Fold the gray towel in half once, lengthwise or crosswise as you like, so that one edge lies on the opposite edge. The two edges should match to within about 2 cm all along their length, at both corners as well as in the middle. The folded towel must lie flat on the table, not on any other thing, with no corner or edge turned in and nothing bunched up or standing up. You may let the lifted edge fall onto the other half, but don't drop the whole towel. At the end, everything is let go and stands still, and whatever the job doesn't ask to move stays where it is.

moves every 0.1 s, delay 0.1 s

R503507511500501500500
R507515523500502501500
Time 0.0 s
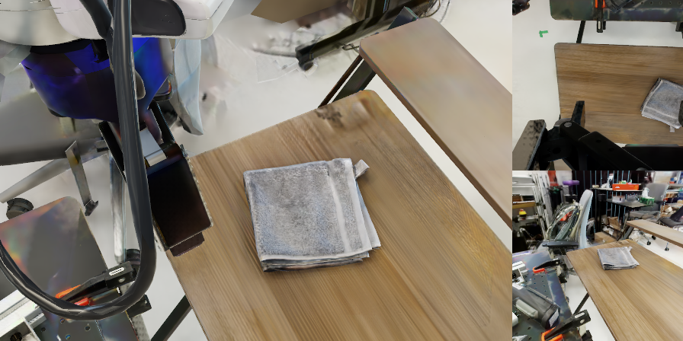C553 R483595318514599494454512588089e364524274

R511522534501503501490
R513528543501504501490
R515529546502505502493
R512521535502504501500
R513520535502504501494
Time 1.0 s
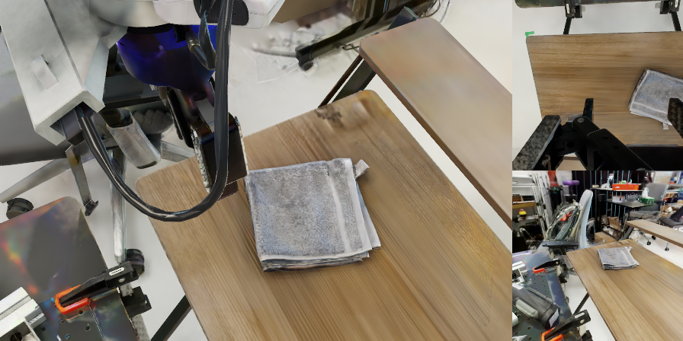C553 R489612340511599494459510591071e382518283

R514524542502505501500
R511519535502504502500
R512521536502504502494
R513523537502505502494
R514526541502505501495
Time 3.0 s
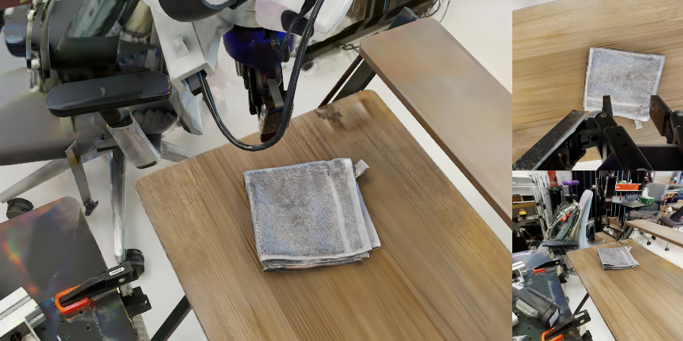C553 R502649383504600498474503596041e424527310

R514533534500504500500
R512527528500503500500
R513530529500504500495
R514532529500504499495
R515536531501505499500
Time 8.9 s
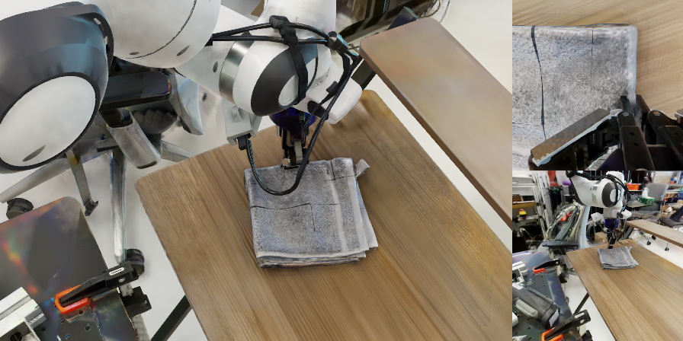C553 R512706412501600500487500599009e451570336

R498503499
R498503499
R498503499
R498503499
R498503499
R498503499
R498503499
R498503499
R498503499
R498503499
R498503499
R500488497505501501491
R501472495510503502491
R501457483518503503491
R499443468523502505491
R496442454524500505491
R493445444523499504491
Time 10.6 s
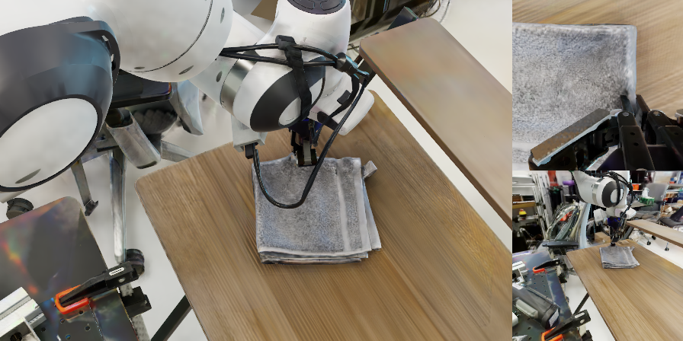C553 R517698409500598519492481598009e454565327

R488454445520498503491
R485467446519497503491
R485476448520497502491
R487482452519497502491
R490490453519498501491
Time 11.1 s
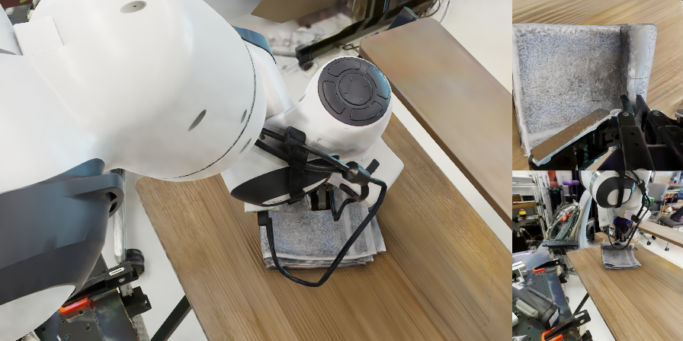C553 R517690390496590543493456590009e461558299

R492497458519498501491
R494500466518498500491
R495503475516499500491
R496503483513499500491
R496503489510499499491
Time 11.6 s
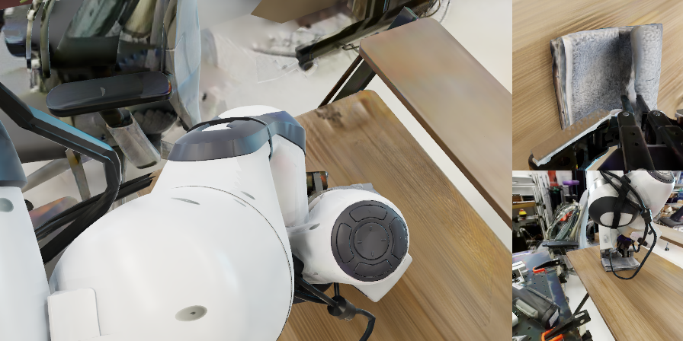C553 R517693376494580559494440580009e465564276

R495502492508498499491
R495501494506498499491
R496500495505498499491
R496500495504498498491
R497500496504498498491
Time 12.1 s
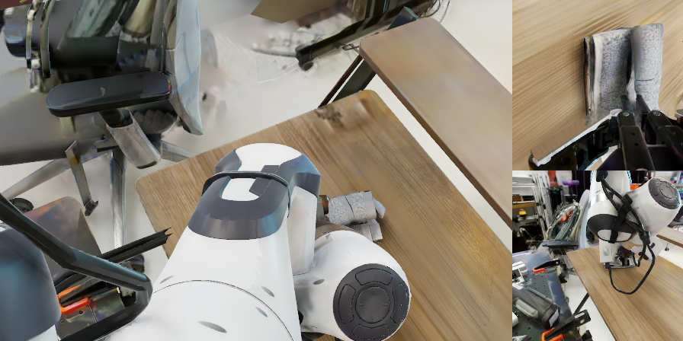C553 R517697373493576564495435576009e467571268

R497500496503498498491
R497500496503498499491
R497498498502498499491
R500495498502498498491
R501492498501498498491
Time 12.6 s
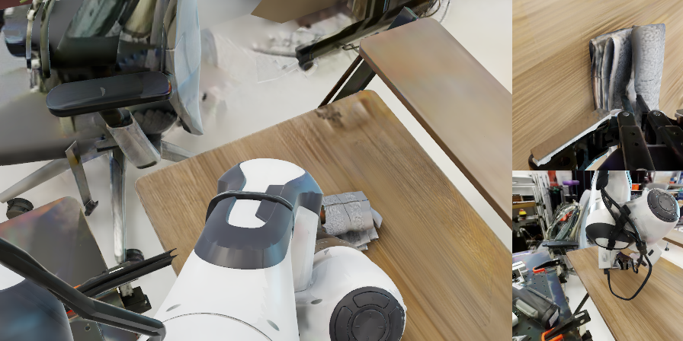C553 R516699372493575566496434575009e467574265

R500492498501498498491
R500491498501498498491
R500491498501498498491
R500492498
R500493498
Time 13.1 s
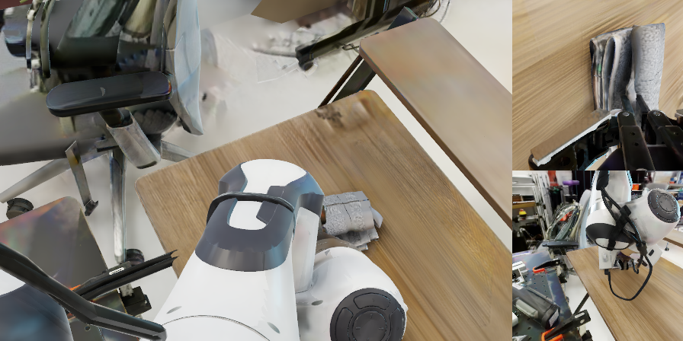C553 R517699372493575566494433574009e467574265

R498494498
R497495498
R497497499
R497498499
R498499499
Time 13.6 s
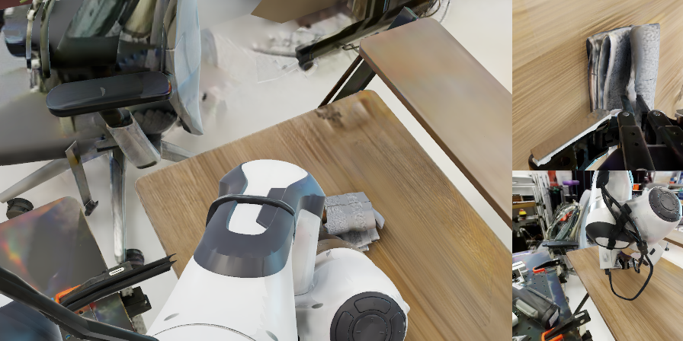C553 R517697372494574567493432573009e467573264

R499499499
hold
hold
hold
hold
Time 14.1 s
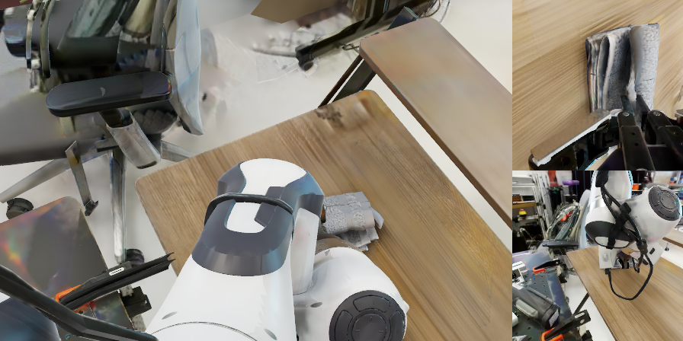C553 R516697372494574567493433574009e466573264

hold
hold
hold
hold
R500501497500500500515
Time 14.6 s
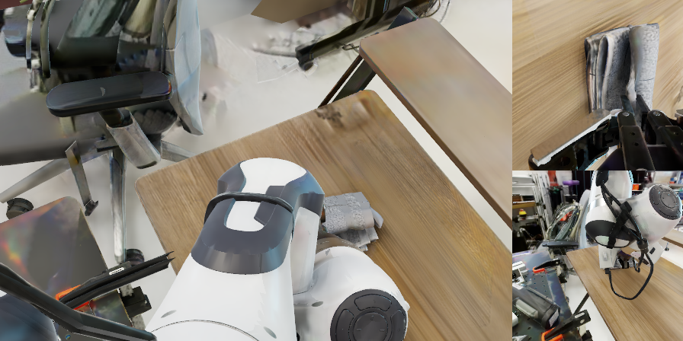C553 R516697371493574567493433574009e466572264

R501502494500500500515
R501495487497500500523
R502489480494500499514
R502472479486500499522
R501458479479501498515
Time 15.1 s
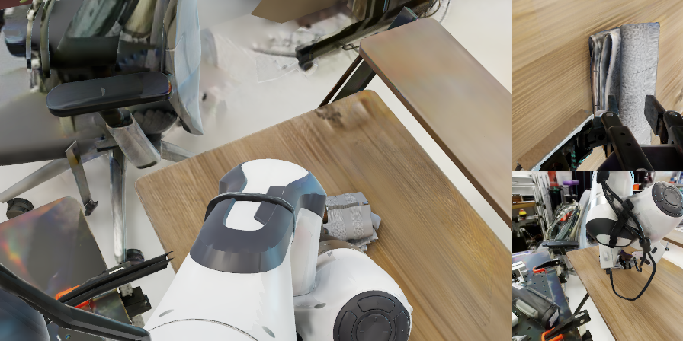C553 R517695368493576565492435576035e464566267

R499443490473501498532
R497433500469501497522
R496430511468501496540
R496430517468501495533
R498451510477501495523
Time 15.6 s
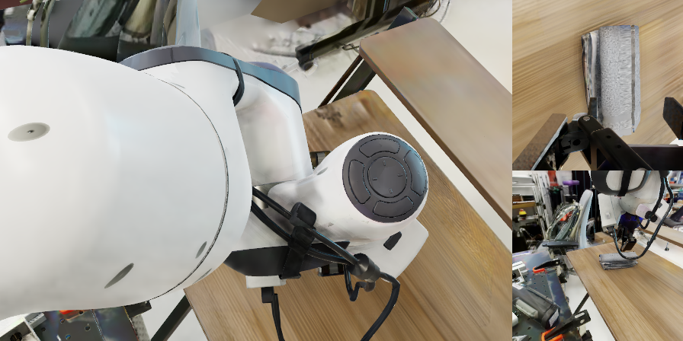C553 R516674371494593537491462592075e452543285

R502473502486501496513
R505495493493501498500
R506511488497501500500
R504516490
R502515496
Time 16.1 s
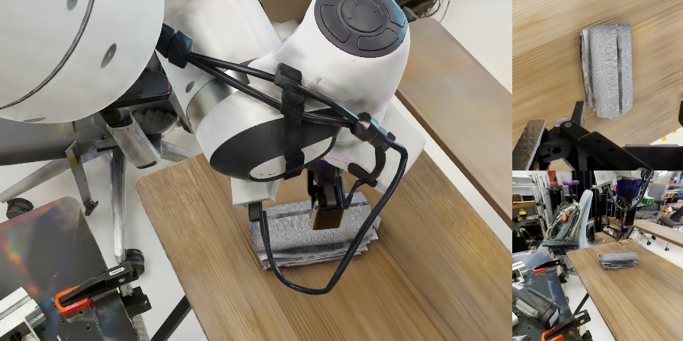C553 R516664371498596526491474596089e441534296

R501511501
R501507504
R503502505
R505499505
R505497505
